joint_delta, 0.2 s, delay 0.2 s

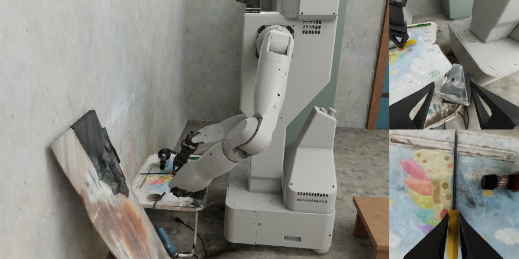R joints 6 -4 25 85 -24 -47 -25, 471 -27 14, 46 7 -88, 15 -99 -1, 21. L joints 13 57 -59 -81 16 -32 60, 304 245 62, -28 -80 -53, -94 33 -1, 74. Camera 94 1791 935, 14 -93 -34, -99 -15 0

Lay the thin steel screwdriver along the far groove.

R510501493548495458486479 L501499498501500504502501
